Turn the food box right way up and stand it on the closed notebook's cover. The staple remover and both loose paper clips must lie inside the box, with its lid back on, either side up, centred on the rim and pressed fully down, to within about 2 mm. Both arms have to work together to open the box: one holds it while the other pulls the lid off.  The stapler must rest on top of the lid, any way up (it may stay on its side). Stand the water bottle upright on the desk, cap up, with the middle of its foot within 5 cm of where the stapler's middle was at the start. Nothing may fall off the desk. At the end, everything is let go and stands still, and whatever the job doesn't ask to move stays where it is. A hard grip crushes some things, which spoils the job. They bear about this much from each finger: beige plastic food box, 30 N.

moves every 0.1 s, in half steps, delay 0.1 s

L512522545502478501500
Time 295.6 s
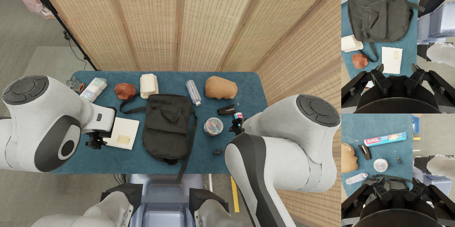C569 R563641272498600498491498400085e554554156 L440638282500600501492501400085e429554164

L526546589505454503500
L539568629504434505500
L549586651501426506500
L552594663498422503500
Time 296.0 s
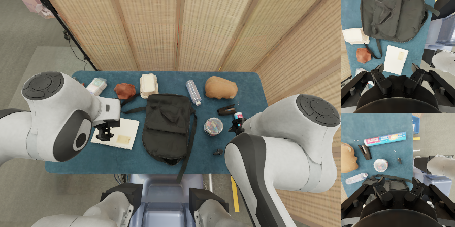C569 R563641272498600498491498400085e554554156 L443642293497600507513507401085e432551173

L552598670498420503500
L548596672499418504500
L546594676501418506500
L546592676501418506500
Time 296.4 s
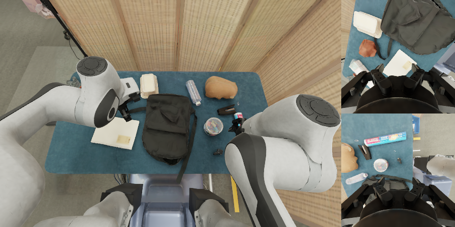C569 R563641272498600498491498400085e554554156 L450655315492600506551509414085e436547202

L546592676502418504500
L546592678504418505500
L546594678504418505500
L550596676503418507500
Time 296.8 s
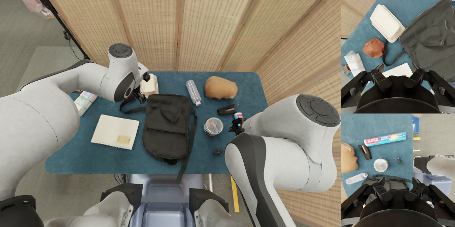C569 R563641272498600498491498400085e554554156 L457666338488599505581512442085e436553231

L551596672501418508500
L547594667502420511500
L544590665502422511500
L537582650502430511500
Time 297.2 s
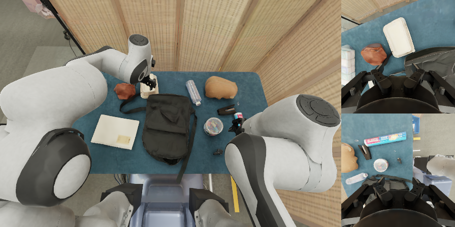C569 R563641272498600498491498400085e554554156 L464678361486599502597514479085e440568254

L532572637502438511500
L521552595500458510500
L514532561498474506500
L507516532498486503500
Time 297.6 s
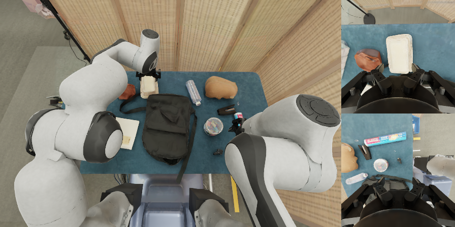C569 R563641272498600498491498400085e554554156 L468688377483598500598517506085e446586268

L501506516498492503500
L500500507498494503500
L500502500498494503500
L503506500
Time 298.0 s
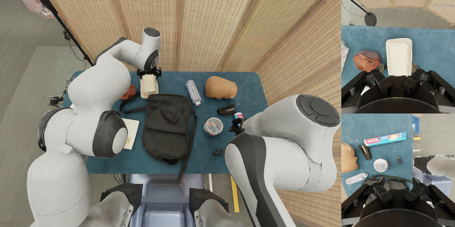C569 R563641272498600498491498400085e554554156 L469688380482598499598518510085e447591271

L504508498
L501508498
L500504500
hold
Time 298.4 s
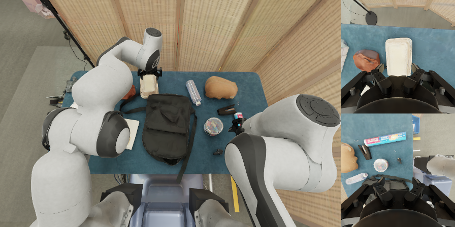C569 R563641272498600498491498400085e554554156 L469689380481598498598519511085e448592271

hold
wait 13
L498516496
L497532498500496500500
L497544498
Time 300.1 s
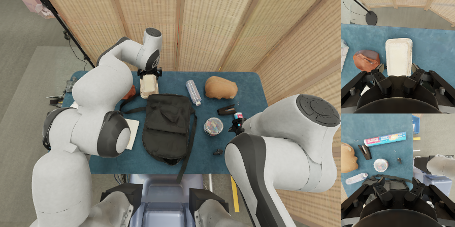C569 R563641272498600498491498400085e554554156 L469689380481598498597519511085e448593272

L497552500
L497554505
L499554509
L499540512
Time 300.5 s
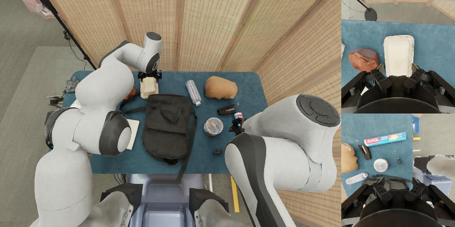C569 R563641272498600498491498400085e554554156 L468695379480598496597520512085e448594272

L501528513
L496516512
L489510512
L485510511
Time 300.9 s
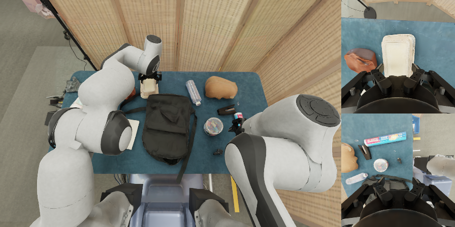C569 R563641272498600498491498400085e554554156 L468698379480598495597520512085e448596273

L482510509
L483510507
L484510506
L488508504505500489500
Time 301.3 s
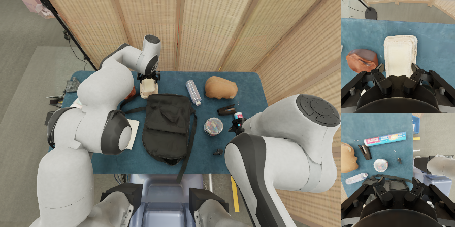C569 R563641272498600498491498400085e554554156 L466698379480598496597520513085e447596273

L491508503505500482500
L492508501507502476500
L491506499507504473500
L496504495507504473500
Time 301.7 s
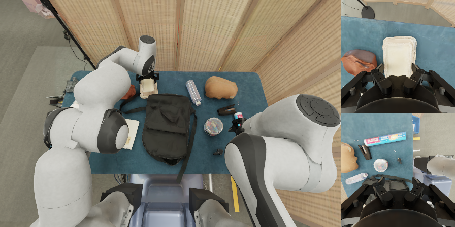C569 R563641272498600498491498400085e554554156 L465699380487599497598513515085e445595273

L497502493506504475500
L500506493505504479500
L503510492505504482500
L506516492505504486500
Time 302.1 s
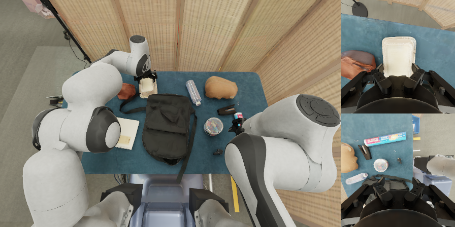C569 R563641272498600498491498400085e554554156 L464699381498600498599503515085e440593273

L506520492504504491500
L507526493503504495500
L507528493502504497500
L506530492502504497500
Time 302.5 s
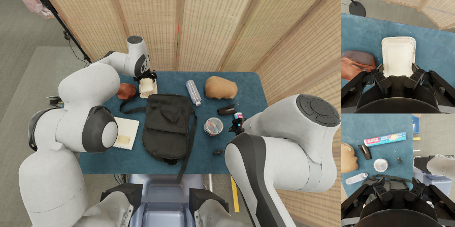C569 R563641272498600498491498400085e554554156 L464699381500600499599500515085e439592273

L506534492502504497500
L506534492502504497500
L506532492502504497500
L506532492502504497500
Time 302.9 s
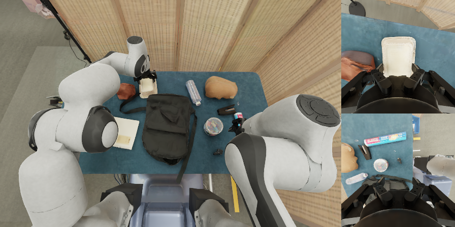C569 R563641272498600498491498400085e554554156 L464699381500600499599500515085e439592273

L506532492
L505530493
L505530493
L505530493
L505530493
L503512495
L501494498
L500476500
L498458503
L495446504
L493440503
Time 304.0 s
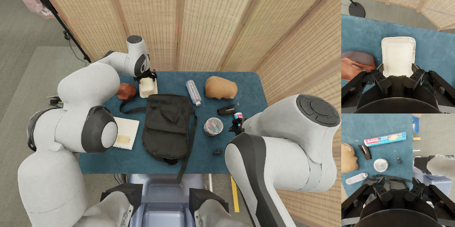C569 R563641272498600498491498400085e554554156 L464697381501600500599499515085e439591272

L493454503
L494472501
L497488500
hold
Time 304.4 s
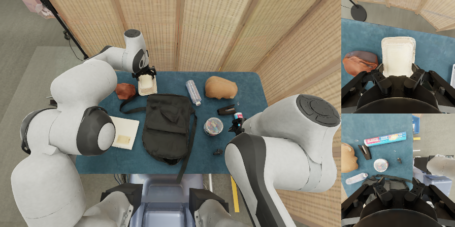C569 R563641272498600498491498400085e554554156 L464691382501600501599499515085e439588271

hold
hold
hold
hold
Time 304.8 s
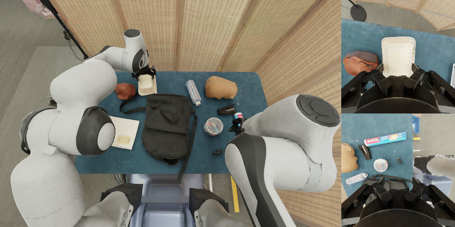C569 R563641272498600498491498400085e554554156 L463691381501600500599499514085e439588271

hold
hold
hold
hold
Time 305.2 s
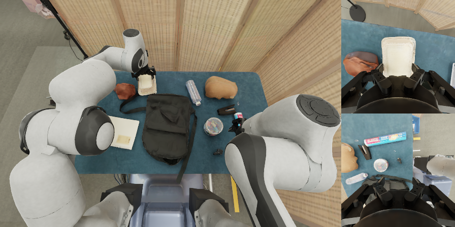C569 R563641272498600498491498400085e554554156 L463691381502600500599498513085e438588271

hold
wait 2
L500466500
L500434500
R454506514500482500460 L491402489500502497500
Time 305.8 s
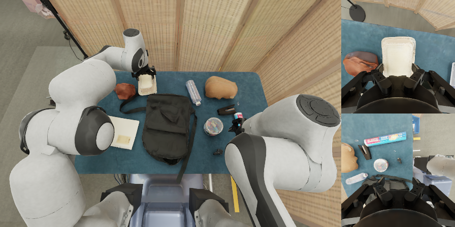C569 R563641272498600498491498400085e554554156 L463690382502600500599498513085e438587270

R407512528500462500460 L483380476502502494500
R358518543500444500460 L452396432501504481500
R330526552500434500460 L421422389501506471500
R321530558499428502460 L392460347501508464500
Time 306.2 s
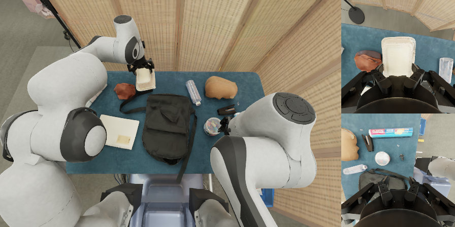C569 R551641275499600500509500400060e556553158 L462674380508600500599492512085e435579265

R321532561496426502460 L374486324504508459500
R323532562496426502460 L370500312507506459500
R323532565495428504463 L373504307507506459500
R322532566493428503472 L380502309507506461500
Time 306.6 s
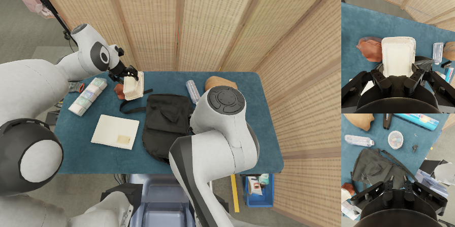C569 R524644282501600501545501411024e557549170 L444670359533594498594467507085e424564250

R319534567493428503481 L383498314509506462500
R318534568494426501490 L388496317507506461500
R318536568494426501500 L390492319506506460500
R320540570499424504500 L390494326506506460500
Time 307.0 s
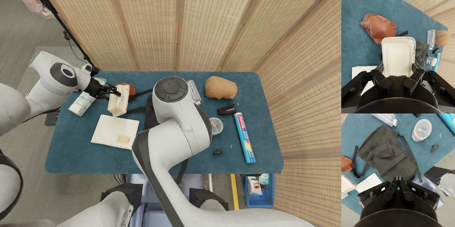C569 R498647289500600501574501433001e552547188 L426670334554584498584446502085e417556236

R323544569504424508500 L392498333506506460500
R328554565510422517499 L409526361506504467500
R332562559516420523499 L428552386504502473500
R348568547519424535499 L461582429503502482500
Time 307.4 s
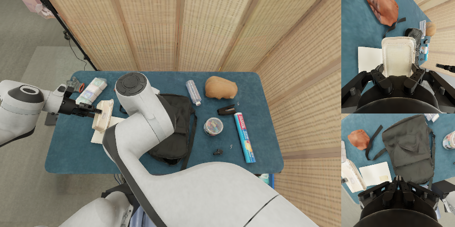C569 R472652297492600504594509466001e544548205 L408671310570571498571430498085e412554229

R357572537522428545499 L486604464500502490500
R378574525524434553499 L501600488
R401570516523442555499 L502592501
R439558511519458543499 L495564507
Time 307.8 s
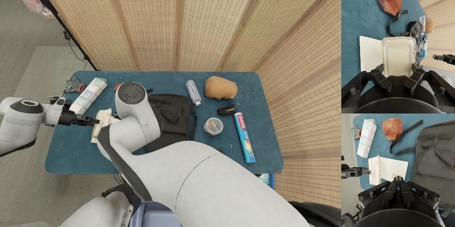C569 R450661302466594509594533504001e539552216 L406682303575566497565424496085e406557232

R453552508520464538499 L493546510
R465538508515472530499 L490528510501496506500
R461540504516470533499 L489528512501496506500
R465534505514474529499 L489526509500498507500
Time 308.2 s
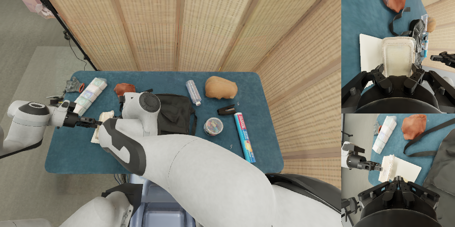C569 R442668302447584508583550524001e538556224 L406687302576565497565424496085e404559235

R455538508515472535499 L490532508500498507500
R446542511516470540499 L491538506498498506500
R445540513514472539499 L491542506
R450538516512476535499 L491546506
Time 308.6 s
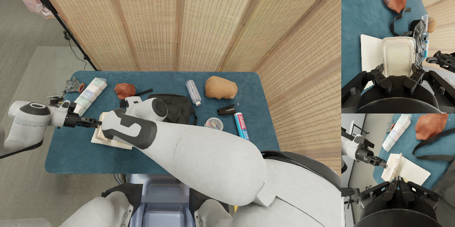C569 R437673301433574505569560540001e541560233 L406688303576565497565424496085e404560235

R463528518507486525499 L490540508
R471516517505494518499 L490532508
R478506511502498511499 L492524509501498506500
R481500506503500507499 L490520510501498506500
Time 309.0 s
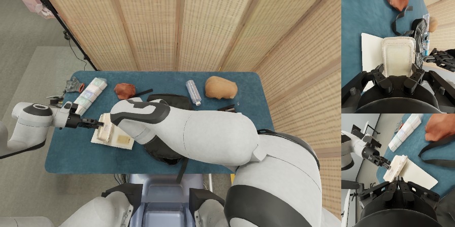C569 R434677303425566502559565548001e546567244 L406691302576565497565424496085e402561237

R486498502 L490520508500498507500
R489500502 L490520508500498507500
R493502500 L492518504
R498504503 L492516501
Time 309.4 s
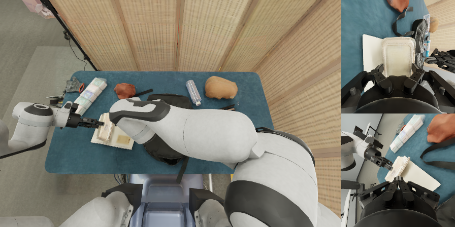C569 R432676303424565502558566548001e546568245 L406691303575566498565424496085e402561237

R500504503 L492514501
R500504503 L492514501
L492514501
L492514501
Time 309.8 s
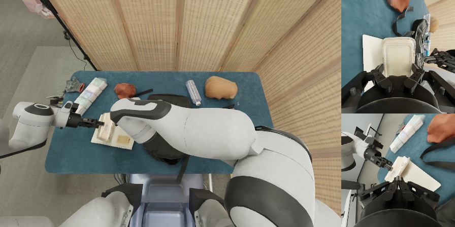C569 R432677303424564503557566548001e546569246 L406692303575566498566425496085e403561237

L492514501
L492514501
R497502498 L492514501
R494508498 L492514501
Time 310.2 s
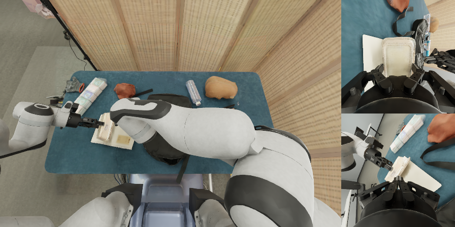C569 R431677303423564503557566548001e546570246 L406692303575566498566425496085e403561237

R491512499 L492514501
R487518498 L492514501
R484520499500502497499 L492514501
R481520499 L492514501
R484516499 L492514501
